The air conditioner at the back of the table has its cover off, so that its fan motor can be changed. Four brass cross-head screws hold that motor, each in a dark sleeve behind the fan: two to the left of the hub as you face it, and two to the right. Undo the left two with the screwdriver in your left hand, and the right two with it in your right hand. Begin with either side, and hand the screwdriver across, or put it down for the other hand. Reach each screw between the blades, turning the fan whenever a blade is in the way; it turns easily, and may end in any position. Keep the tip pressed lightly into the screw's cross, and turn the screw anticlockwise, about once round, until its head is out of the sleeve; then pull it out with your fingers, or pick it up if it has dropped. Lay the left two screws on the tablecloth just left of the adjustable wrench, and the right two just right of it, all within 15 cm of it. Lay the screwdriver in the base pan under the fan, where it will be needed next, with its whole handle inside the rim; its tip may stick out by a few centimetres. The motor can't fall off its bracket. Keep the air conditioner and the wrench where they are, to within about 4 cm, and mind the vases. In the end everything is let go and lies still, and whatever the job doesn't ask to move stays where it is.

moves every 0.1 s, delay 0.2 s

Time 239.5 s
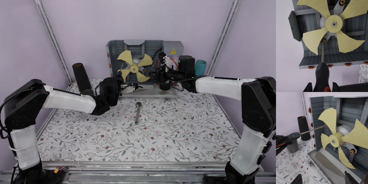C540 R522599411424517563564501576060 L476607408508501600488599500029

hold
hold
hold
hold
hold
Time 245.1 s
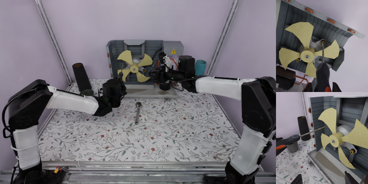C540 R522599411424517563564501576060 L475608407498502600459409501029

L501496482
L501496485
L501496487
L501496487
L501496487
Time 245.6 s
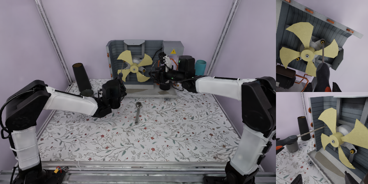C540 R522599411424517563564501576060 L475608405498502600459409501029

L501496489
L501498493
L500501498
L499505500
L500505501
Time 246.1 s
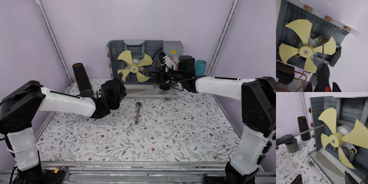C540 R522599411424517563564501576060 L476606402499502600458409501029

L500503501
hold
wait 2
R496505495493503504500 L500502490
R491510490487505507500 L499503478
R488514486481508510500 L503510471500500505490
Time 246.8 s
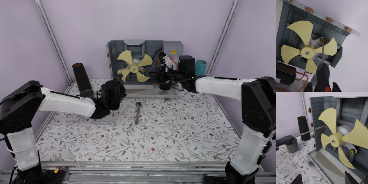C540 R522599411424517563564502576060 L475607401499503600459409502029

R486517482477509511500 L508511469502501507490
R487515482476510512500 L513516476503500512490
R490513482476511513500 L515524483504500517490
R491513483475512513500 L519534487503499522490
R491515483475512513500 L522545489502499526490
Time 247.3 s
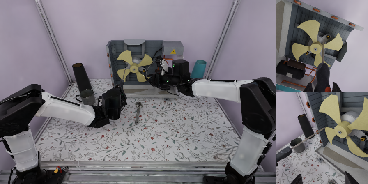C540 R516604406427523564568523569060 L478612392501503600467406503029

R490516483474511513500 L522546488502500527490
R491516483474511513500 L521541488503500526490
R492517482474512512500 L513524493503500518490
R491517482474512512500 L507511497503499511490
R491517481474512512500 L503500500502499504490
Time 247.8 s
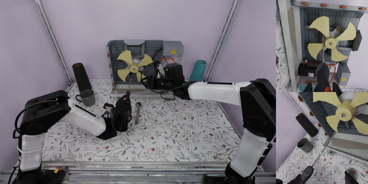C540 R511610401430531564569550551060 L486627386502503600495400503029

R491517481474512512500 L502497501
R491517483474512512500 L502500501
R490517483475512512500 L503500501
R489517486475512512500 L503500501
R488517489475512512500 L503501501
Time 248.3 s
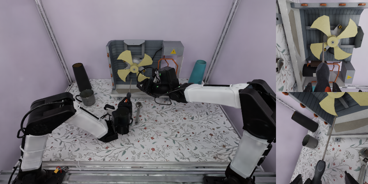C540 R506615394432540562566571526060 L487629386502501600500400501029

R483521496479509510500 L503503501
R477524503483507509500 L502504501
R474525510489504506500 L501502500
R475522513493502505500
R477512515497501505500
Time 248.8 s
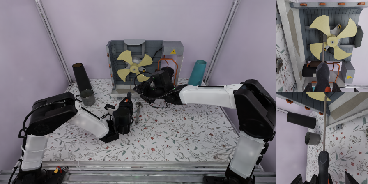C540 R500622390433547557558582501060 L487629386501501600501400501029

R482500513500501505500
R483495511502500505500
R485496509502500504500
R484498509502499504500
R485501509501499503500
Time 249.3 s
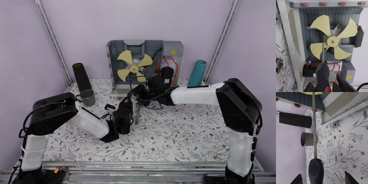C540 R495629394433549556556583495060 L487629386501501600501400501029

R485502508501499503500
R485501507501499503500
R485500507501499504500
R486499505501499503500
R489497504502499503500
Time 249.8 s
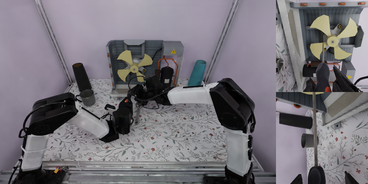C540 R492630396433548556555583495060 L487629386501501600501400501029

R491496503502499503500
R491495503502499503500
R492496502501499502500
R492497502
R493498502
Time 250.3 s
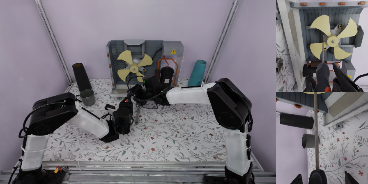C540 R491631397432547556554584495060 L487629386501501600501400501029

R495499501
R498500500
hold
hold
hold
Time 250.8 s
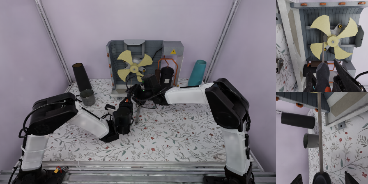C540 R489630397431546556553585496060 L487629386501501600502400501029

R500499500500500500460
R500499500501500500460
R500499500500500500460
R501500500500500500475
R501500500500500500476
R501500500500500500476
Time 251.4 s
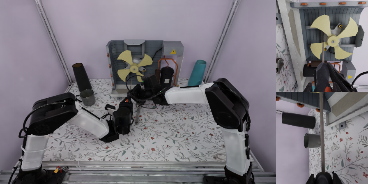C540 R489630397431546556553585496025 L488629386502501600502400501029

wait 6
L500499500500500500532
L500499500500500500532
L500499500500500500530
hold
L500502500
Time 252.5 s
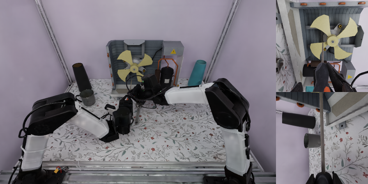C540 R489630397431546556553585496025 L488629386502501600501400501058

L500502500
L500502501
L500502500
L500502500
L499502485
L499502470
L498502467
L494501461
L489500462500497501500
L486501464500496502500
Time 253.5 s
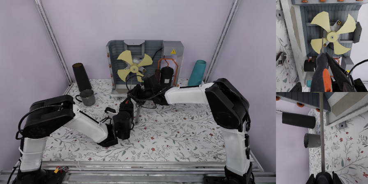C540 R489630397431546556553585496025 L490629378505501600502400501059

R504504501500495493490 L483497477499498509500
R508508503501490487490 L480494493498500516500
R512511504501485481490 L474493507497501524500
R514509508501483478490 L474494514496502530500
R516512509501482476490 L475499518495504534500
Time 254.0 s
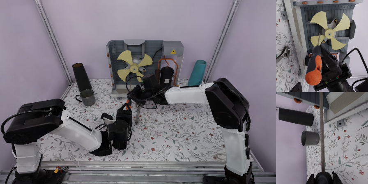C540 R489631396430549552557582499025 L487625367506501600505400501059

R517518505500481474490 L477504517494506537500
R517524501499479472490 L479507516493507538500
R517525500498479472490 L480508516493507539500
R517524501500479472490 L481509516493507538500
R519522501503479473490 L480512517492507538500
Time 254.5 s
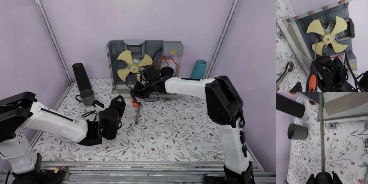C540 R493632401435564542574566515025 L478617373508506599532405503059

R519521501505479474490 L481513517495508538500
R520520503506480474490 L482513516498508538500
R520519507507481474490 L483513516501509538500
R520518509508481474490 L484513516502509537500
R521517510508481474490 L485510518504509536500
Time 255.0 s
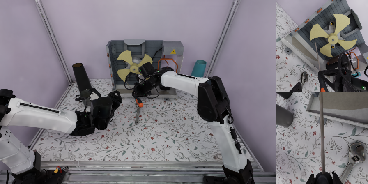C540 R496637404445577533582543537025 L472615379512514598562422504059

R522517510509481474490 L486505519505509533500
R522516511510481475490 L487502519506509532500
R522516512512481476490 L487502518506510531500
R520515514513482477490 L487501518507510530500
R518513517515482478490 L487501518507510530500
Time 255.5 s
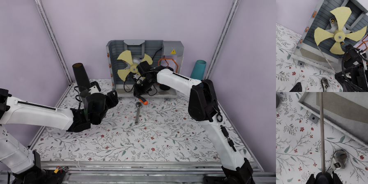C540 R499641409457584533579517560025 L466617385515516598587450495059

R516511520516482478490 L487501518507510530500
R515509521517481479490 L488501518507510530500
R513507523517481479490 L488501517507510530500
R512506524518481480490 L488501517507510530500
R509505528520482483490 L488501517507510530500
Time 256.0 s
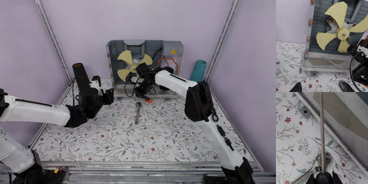C540 R502645414466586539564490576025 L461616392519515597597481484059

R508504530522482485490 L488500517507510530500
R507505532523482487490 L488499517507510530500
R508504532523482487490 L488498517507511529500
R505495535525482489490 L489498518507511529500
R503488537526482490490 L489497519507511529500
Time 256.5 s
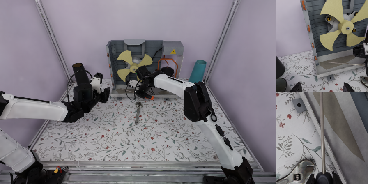C540 R503650421470582549541465584025 L455616398523517596596515475059

R502489536527482490490 L495496514506509522500
R502492534526482490490 L500495509504507514500
R503500532520487492490 L503497504502505508500
R503504531514492495490 L502498503502503504500
R502509529509497497490 L501497504502501502500
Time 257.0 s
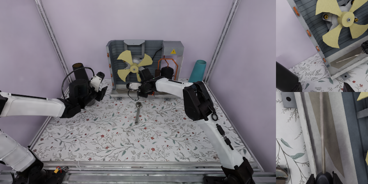C540 R503651430465571561518441579025 L451616403527519594586539468059

R502514525505499498490 L500496504
R501511521503499499490 L500496504
R501502515 L499497504
R501497514 L499499503
R502497512 L500500503
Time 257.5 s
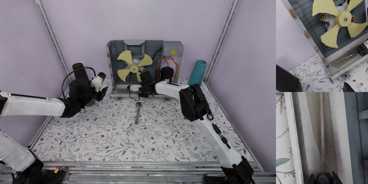C540 R503657438464567565512434575025 L452616403528519594584542466059

R502500513
R503505512 L501502501
R504509511 L500503501
R504508510 L500504500
R504504508 L500503500
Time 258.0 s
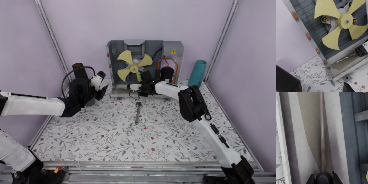C540 R503658441463565566512433573025 L452615404528517594585542467059

R504501506 L500502500
R504499504
R504499503
R504499503
R504500503
R504500503
R503502502
